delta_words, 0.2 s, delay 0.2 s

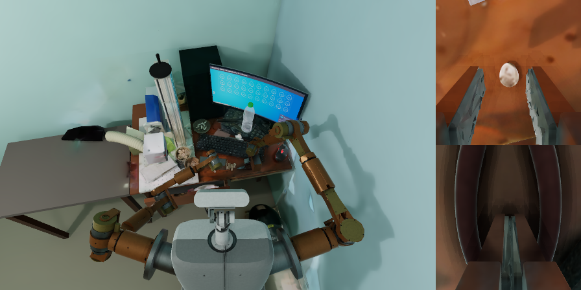R 184 1368 699, 1 100 0, -19 0 98, 0. L -51 1343 665, 2 98 18, 99 0 -13, 20. Camera 1384, -2 85 53, 100 2 0

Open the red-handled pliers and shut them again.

R right 1 down 1 near 4 tipaway 0 open 15 L open 1
